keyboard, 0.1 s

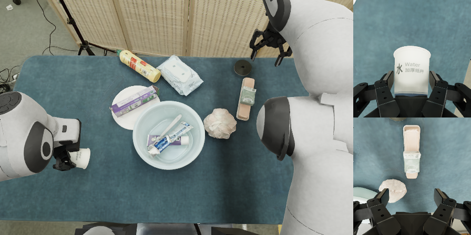R 320 647 484, -13 88 -45, 96 0 -27, 75. L -342 738 163, 3 99 -11, 13 -12 -98, 60. Camera 860, 1 93 38, 100 -1 0

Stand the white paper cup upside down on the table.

L> d1 f3 w1 k1 q1 j6
